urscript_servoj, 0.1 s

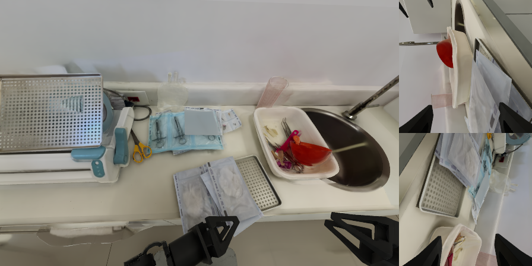R joints 38 -99 33 122 39 -6 -36, 275 -302 130, 59 69 -41, 27 31 91, 49. L joints -10 38 -51 -111 -78 -10 -4, 284 -83 75, 38 -90 -20, -7 18 -98, 61. Camera 273 4 480, 57 -5 -82, -5 -100 3
servoj([0.6577, -1.7263, 0.5736, 2.1217, 0.6893, -0.1129, -0.6315]) # right
rq_move(115) # right
servoj([-0.1726, 0.6683, -0.8869, -1.9453, -1.3665, -0.1814, -0.0722]) # left
rq_move(81) # left

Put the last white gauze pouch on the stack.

rq_move(111) # right
servoj([-0.2112, 0.7387, -0.8685, -1.9741, -1.3579, -0.1763, -0.1044]) # left
rq_move(77) # left
